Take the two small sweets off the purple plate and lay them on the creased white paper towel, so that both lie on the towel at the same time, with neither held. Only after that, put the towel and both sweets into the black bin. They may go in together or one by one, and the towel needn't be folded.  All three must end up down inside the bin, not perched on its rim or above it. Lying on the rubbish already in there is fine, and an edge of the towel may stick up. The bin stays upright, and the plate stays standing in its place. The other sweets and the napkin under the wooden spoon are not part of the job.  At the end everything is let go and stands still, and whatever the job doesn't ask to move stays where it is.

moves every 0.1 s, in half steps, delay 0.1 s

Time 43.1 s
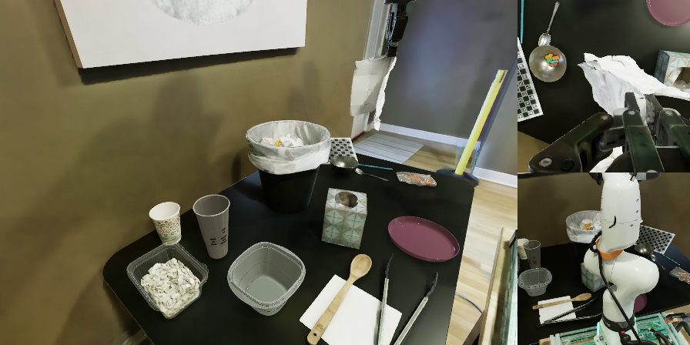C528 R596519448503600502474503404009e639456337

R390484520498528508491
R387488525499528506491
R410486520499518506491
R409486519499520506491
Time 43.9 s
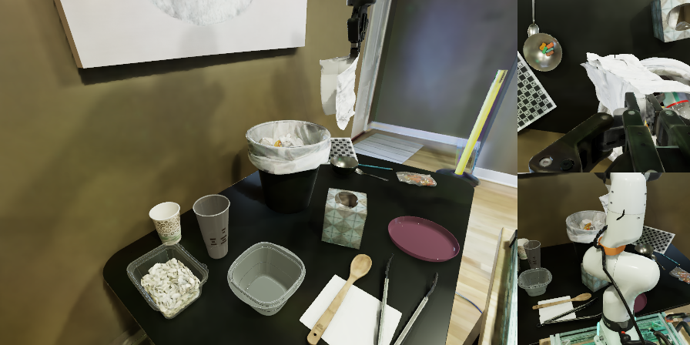C528 R572520453501600501446502416009e635461351

R404482519500522504491
R394482520500526507491
R411482516500518507491
R412484514499518506491
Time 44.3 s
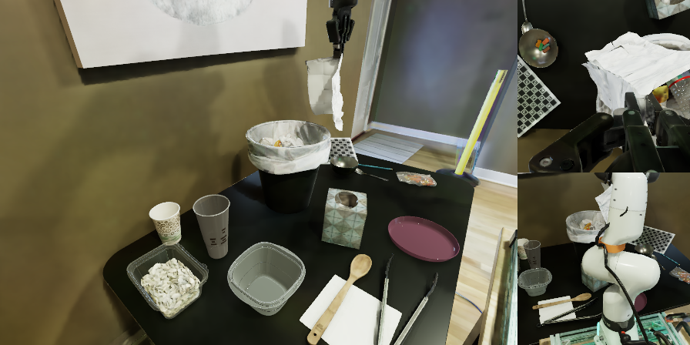C528 R561520455501600502435502424009e630466359

R416482515499518506491
R416482515499518506491
R422482513499516506491
R433482511499512506491
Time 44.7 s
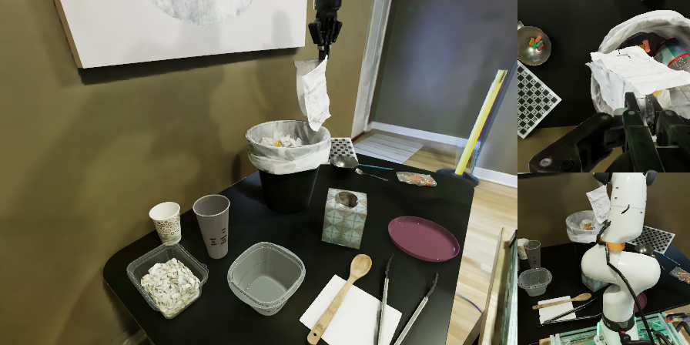C528 R551521457501600502427502432009e625471365

R443482510499508506491
R451480508499506506491
R456478506500504504491
R460478504500504504491
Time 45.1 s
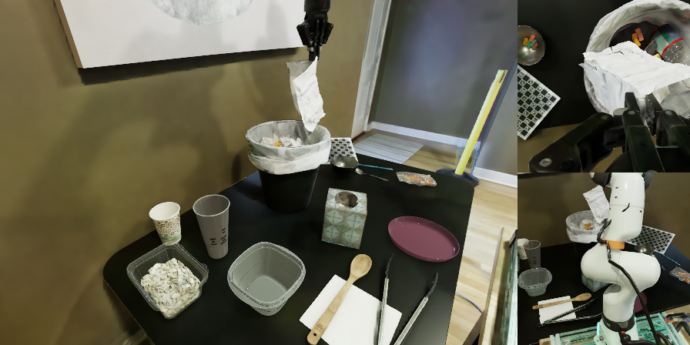C528 R545521459501600501422502437009e620476369

R461478502501502505491
R461480502501502505491
R465480500500502504491
R471480498
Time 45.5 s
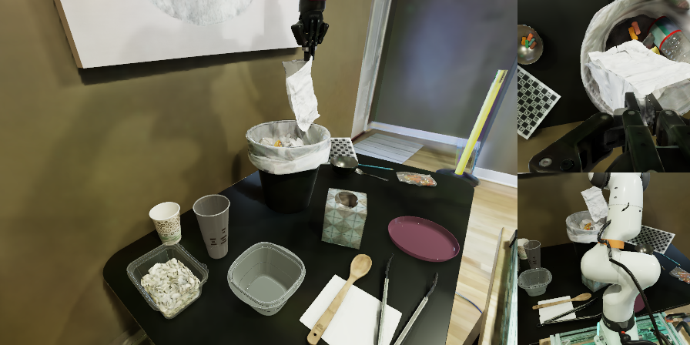C528 R542521460501600502420502440009e617479371

R476480497
R480480497500496507491
R483480497501496505491
R484480495501496505491
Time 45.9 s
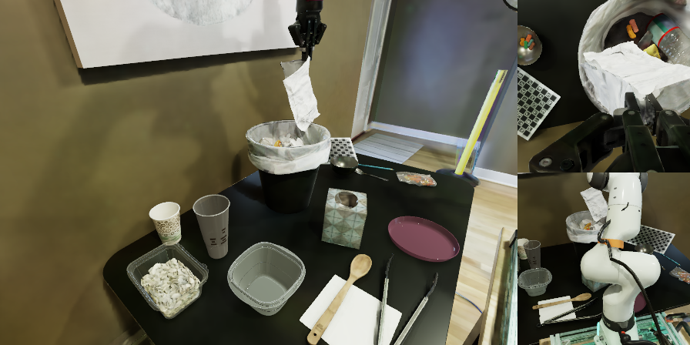C528 R540522460501600501419502441009e615481373

R484478495501496505491
R485482493500496504491
R488488493500496504491
R491496495
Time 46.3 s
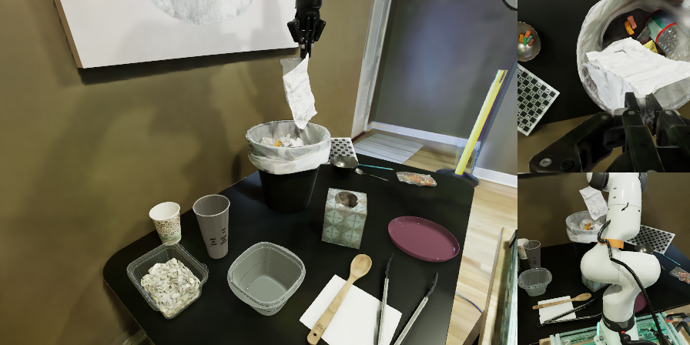C528 R539519460500600503419502441009e615481372

R498502496
hold
hold
hold
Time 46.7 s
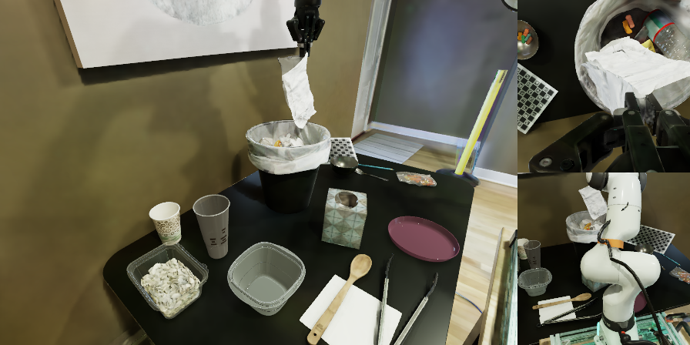C528 R538519459499600503420501440009e614482372

hold
hold
hold
hold
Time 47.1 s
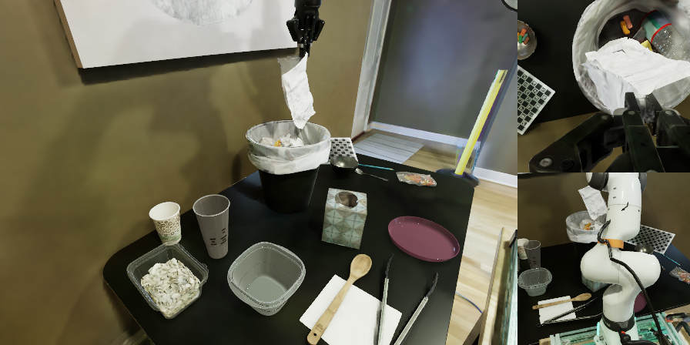C528 R538519459499600502420500440009e614482372

hold
hold
R498528499
R498556499498500499491
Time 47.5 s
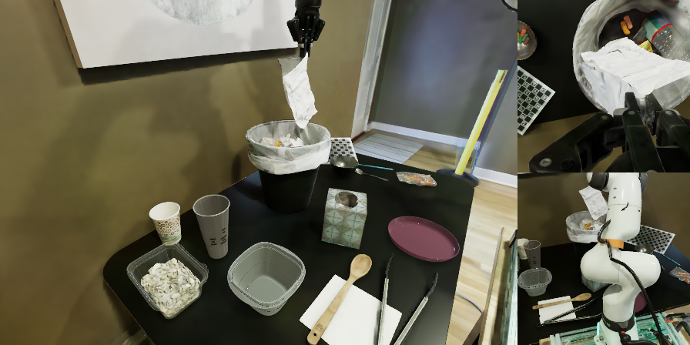C528 R538519460498600502420500440009e615482373

R500580500
R504592498
R506586494
R509584489500500496491
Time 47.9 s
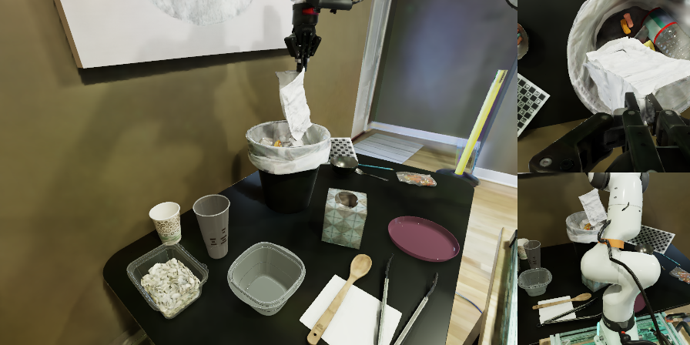C528 R537531461498600500420498439009e616481373

R508582486
R507570485
R498568480
R491564476
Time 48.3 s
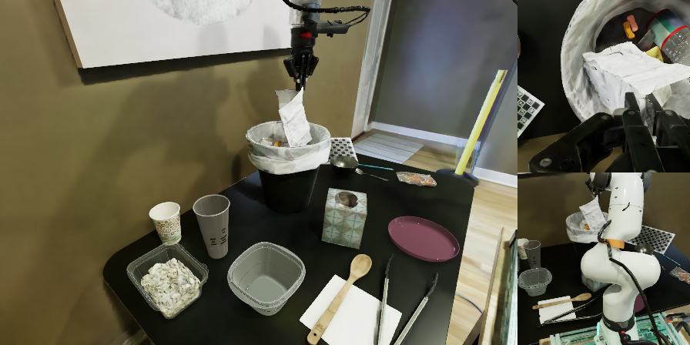C528 R536545461499600499421499438009e618480373

R481558470
R472552465
R467550461504504498491
R463550461504504498491
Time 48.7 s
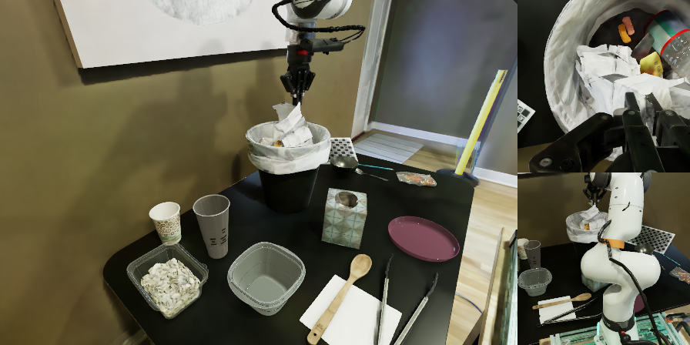C528 R533556458499600498421498438009e618480373

R466554468504504498491
R471560475504504498491
R482568487504504498491
R492574498504504498491
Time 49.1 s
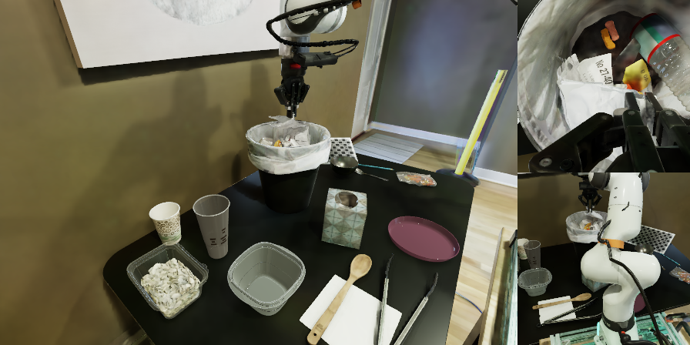C528 R529564452499600498421498439009e616481373

R504576509507504497491
R512576519507502497491
R517570522507502497491
R519564523507502497491
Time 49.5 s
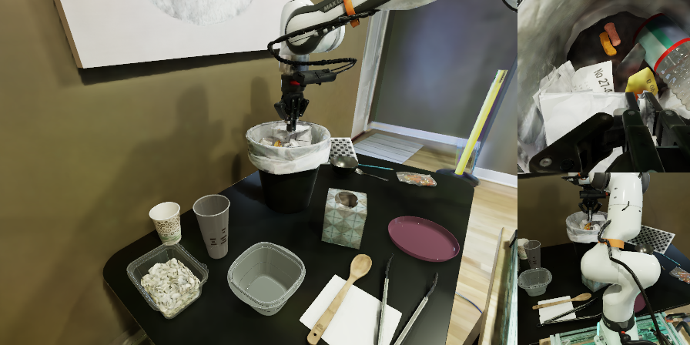C528 R530576452499600497420497439009e616482374

R514542520507500497519
R507522516507500497519
R503506514508498495519
R500498512508498495511
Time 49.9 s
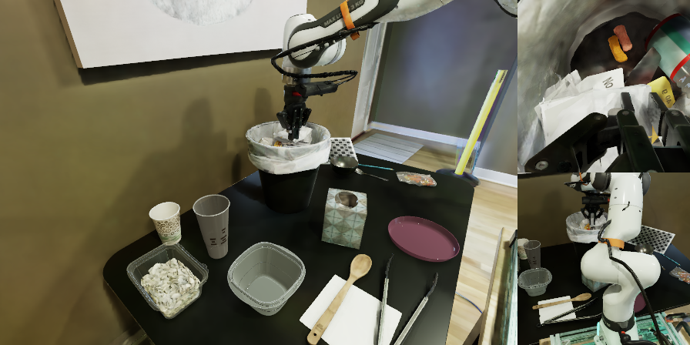C528 R532582454498600496420497441021e616484376

R498496511508498495500
R497496510507498497500
R496496507507498497500
R493498503
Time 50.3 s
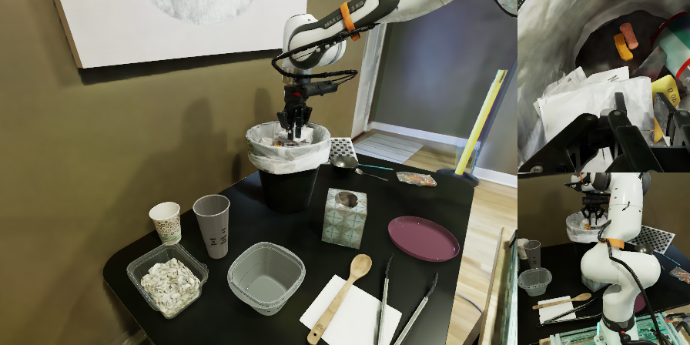C528 R532582455500600498420499440028e616484376

R494498499
R494498499
hold
hold
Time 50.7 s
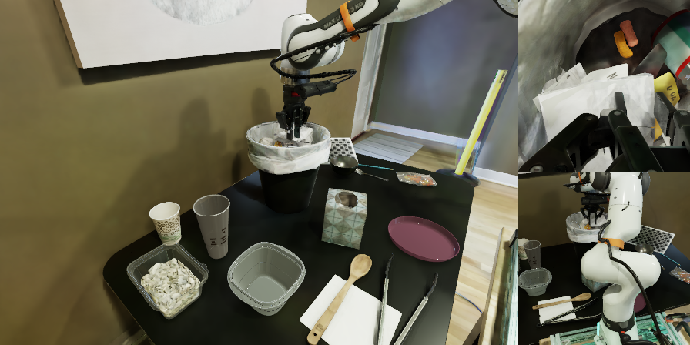C528 R532582455500600500421500439028e616484376

R501472503
R502444501
R503404499498502499540
R507374492497500498540
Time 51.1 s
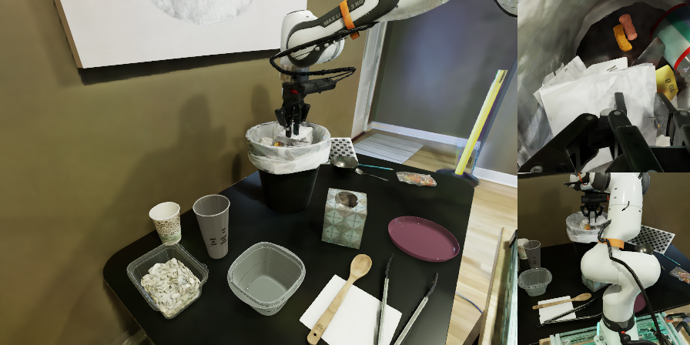C528 R531579456500600501420501440029e616483375

R507354488496500500540
R507350485496500500540
R504374481495498501537
R501398482492498502528
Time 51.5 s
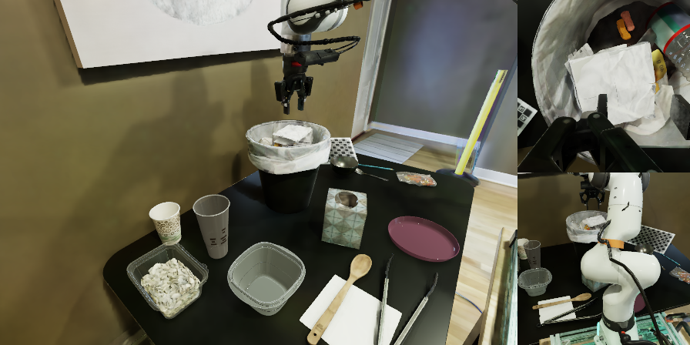C528 R532558457501600504419503441060e617480372

R500442481490496501520
R499474483489496503511
R496496484489496503500
R496504484489494503500
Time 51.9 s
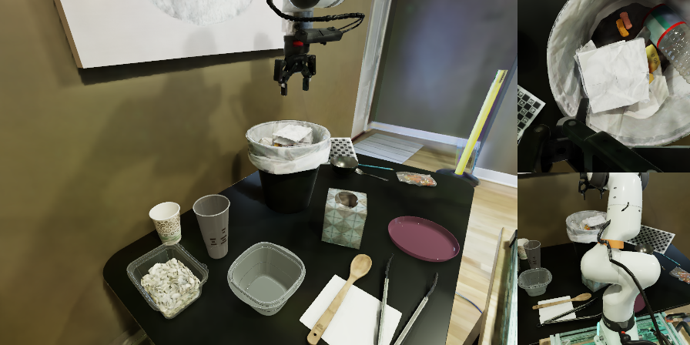C528 R532548457501600504419503442084e617478370

R498504485491494504500
R497504486491494504500
R497504489492496502500
R500502496
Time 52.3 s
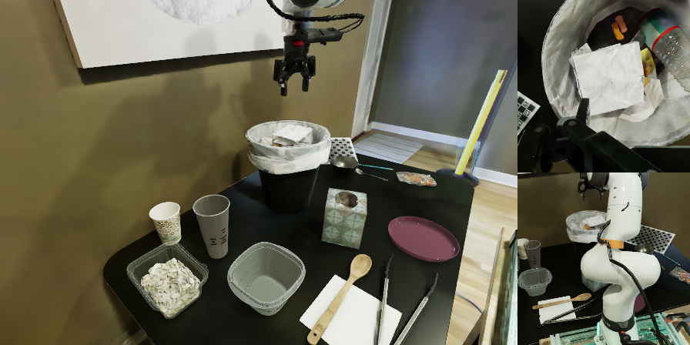C528 R531548455500600501420501440084e617478370

hold
hold
hold
hold
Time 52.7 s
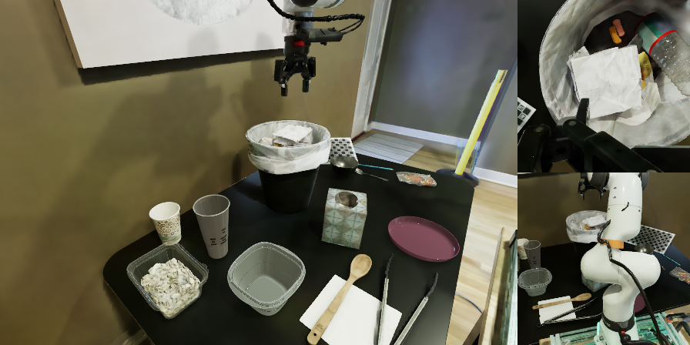C528 R532548455500600499420500440084e617479371

hold
hold
R500518507501500498460
R501538514501500498460
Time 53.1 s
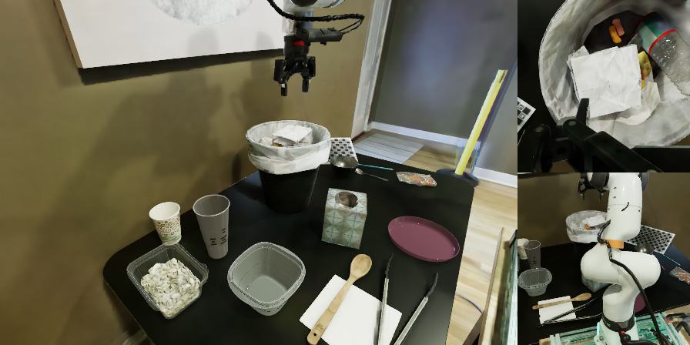C528 R531548455500600499420500440083e616479371

R502556524502500501460
R500566531502500501460
R499570537503500502460
R499568537504500500460
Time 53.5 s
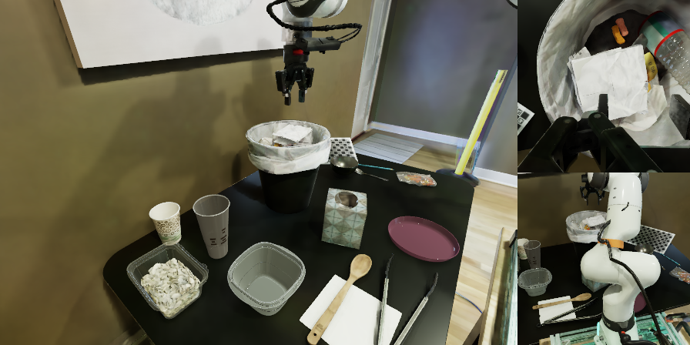C528 R532555457501600498420499440050e615482373

R500566535506500501460
R499564532506498501463
R500564531507498500472
R501566526507498500481
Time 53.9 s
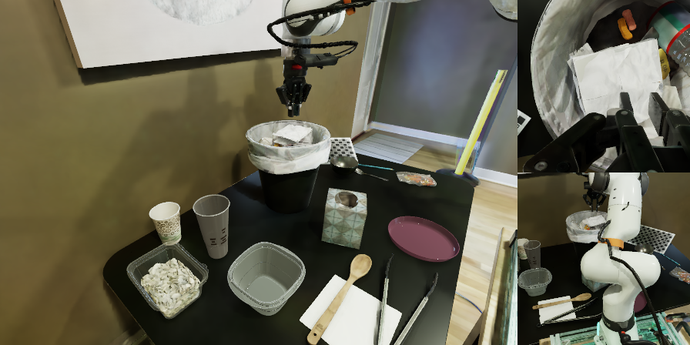C528 R532565461500600497420498440014e614486377

R502568520508498498490
R504568516508498498500
R504562512508498498500
R505558510508498498500
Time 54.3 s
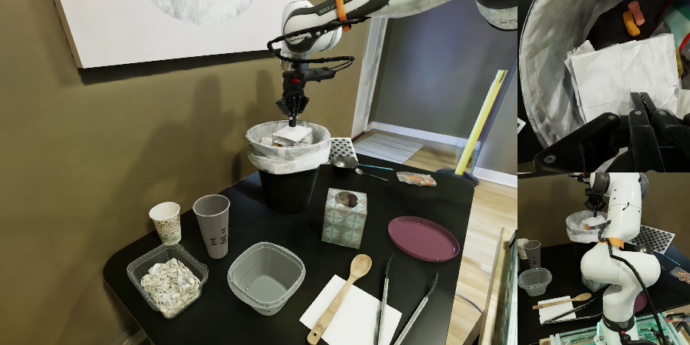C528 R531575462499600496420497440000e614489379

R505552508508498498500
R506548506508498498500
R506546506508498498500
R506544506508498498500
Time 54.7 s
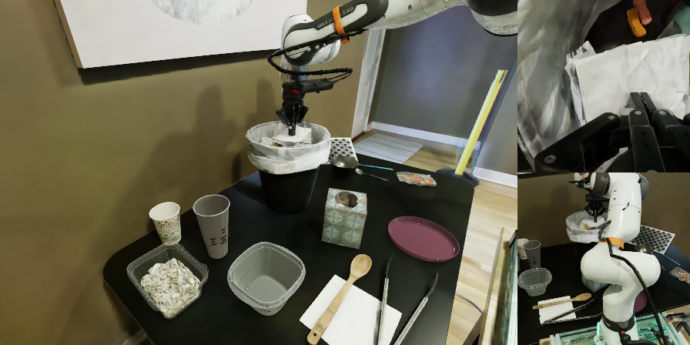C528 R531583463499600496420497440000e613491380

R508542507509498496500
R508540507509500496500
R506536506508500498500
R506534506508500498500
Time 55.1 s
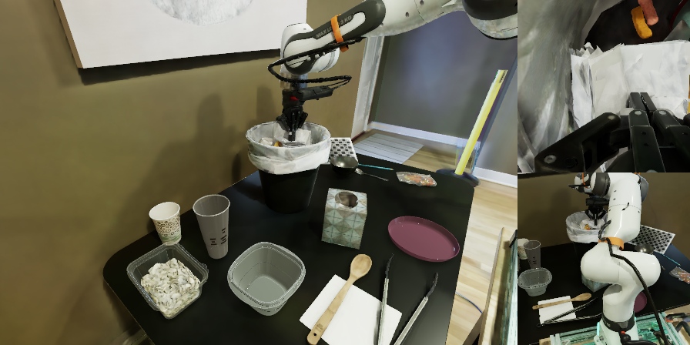C528 R531588463499600497420497440000e613492381

R506528506508500498500
R507528504507500497500
R507524504507500497500
R507524504507500497500
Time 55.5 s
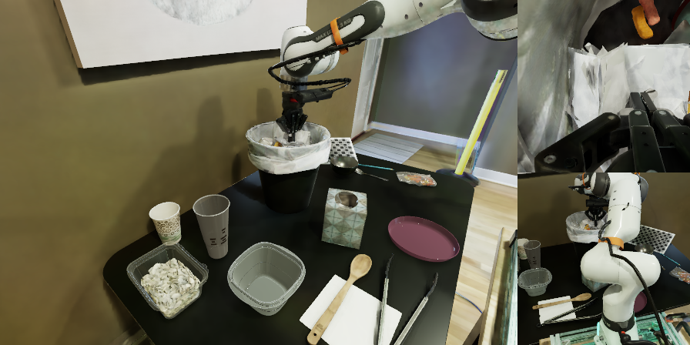C528 R531589463499600497420497440000e613493381

R507496504507500497500
R507470504507500497500
R507426504507500497500
R507386504505500499500
R509356496504500498540
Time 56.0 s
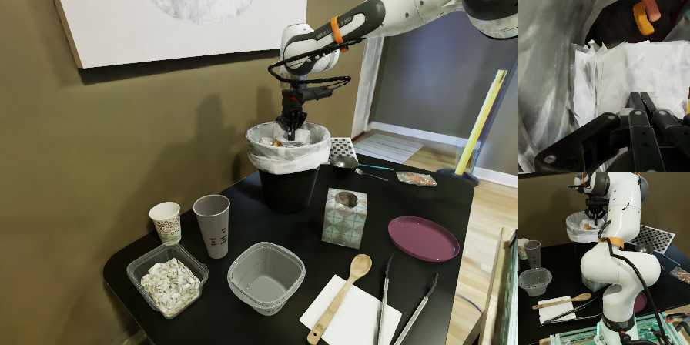C528 R531586464499600498420498440000e613492381

R510338487504500498540
R508338475501500498540
R509346466498500499540
R508372463498500499540
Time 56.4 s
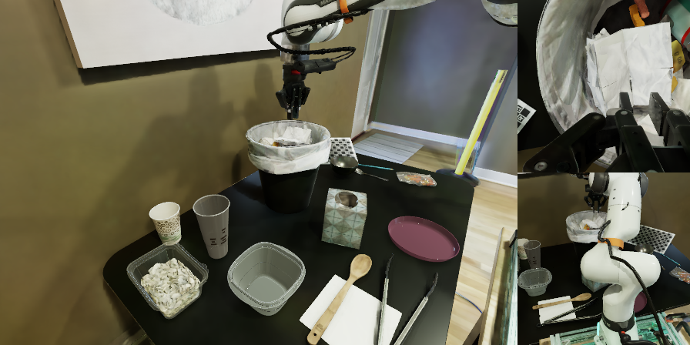C528 R532565464500600501420501440023e614487377

R506396466497500501540
R504436474497500501540
R503464480497500501540
R502484485497500501531
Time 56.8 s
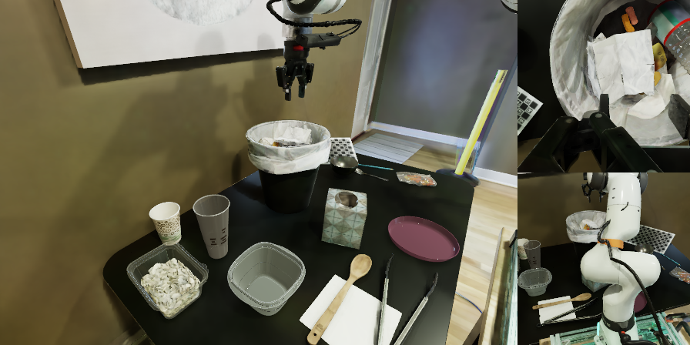C528 R532551461501600502420502440057e615482373

R503490488496500502523
R503490488496500502514
R503490488496500502506
R505490489
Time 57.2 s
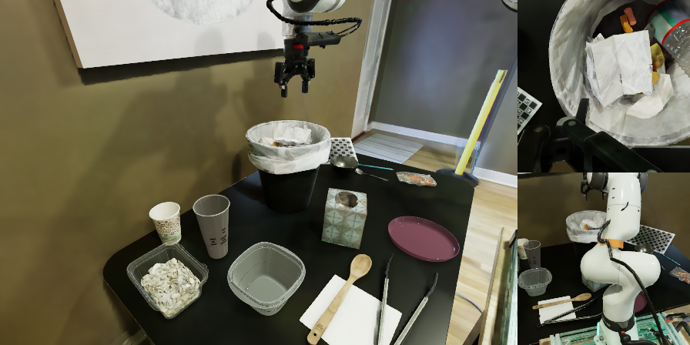C528 R532550461500600501420501440084e615482373

R505490491
R506492494
R505494496
R504500498
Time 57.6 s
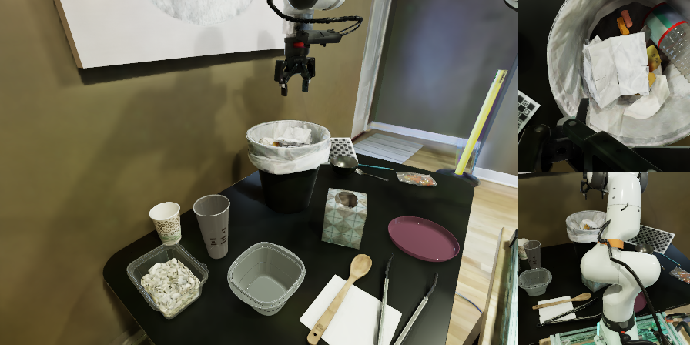C528 R532549460500600500420500440084e615482373

R504502498
R502504497
hold
hold
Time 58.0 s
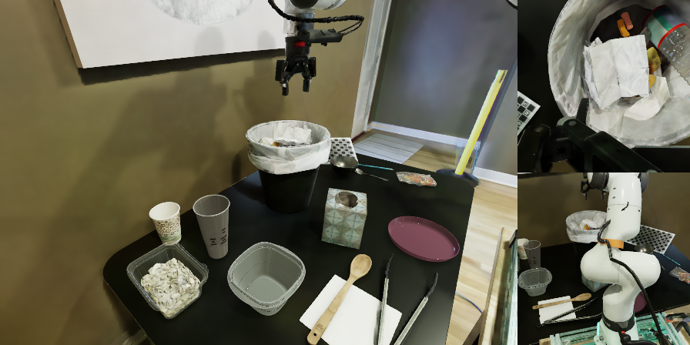C528 R533549459500600500420500440084e615481373

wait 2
R498500503
R498500503
R498502503
R498502503
R498502503
hold
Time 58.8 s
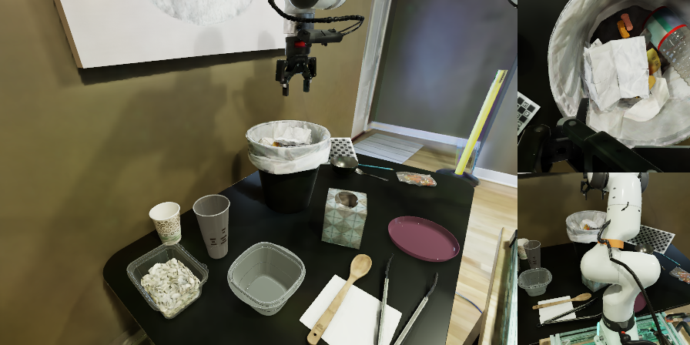C528 R533549459500600500420500440084e616481373

hold
hold
hold
hold
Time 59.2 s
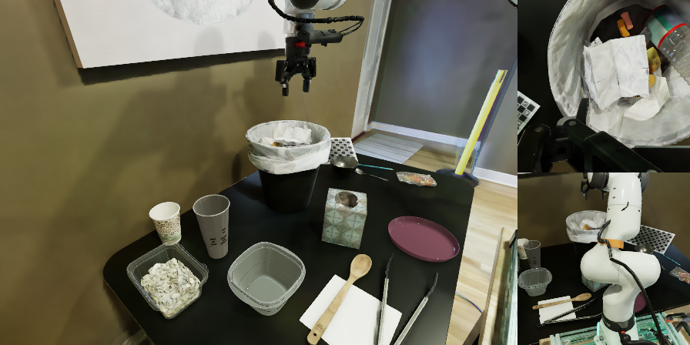C528 R533549459500600500420500440084e616481373

hold
hold
hold
hold
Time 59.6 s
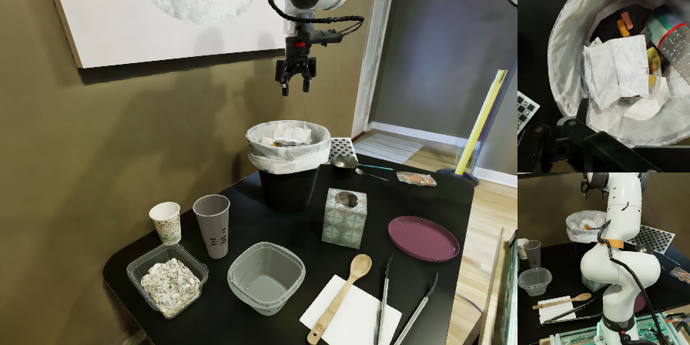C528 R533549459500600500420500440084e616481373

done
